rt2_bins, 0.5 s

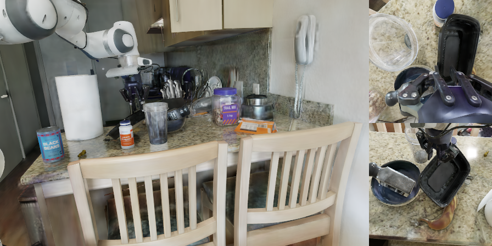R 680 40 133, 1 -7 -100, -11 99 -7, 31. Camera -178 -560 325, 88 39 -26, 39 -92 -5

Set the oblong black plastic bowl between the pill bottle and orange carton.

0 129 127 118 128 128 128 164
